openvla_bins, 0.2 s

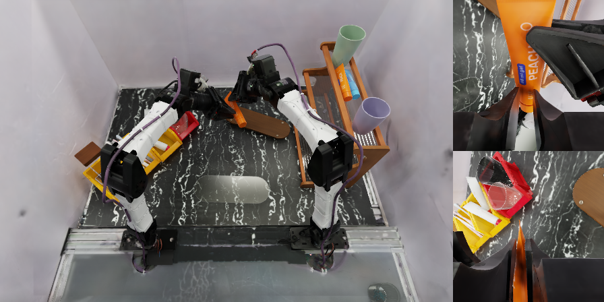R 24 -198 913, -57 -21 79, 80 7 60, 11. L 15 -138 878, 75 -4 66, 51 -61 -61, 12. Camera 947, -2 -50 -86

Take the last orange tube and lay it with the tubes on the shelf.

128 128 127 129 128 128 0 127 128 127 129 129 129 0
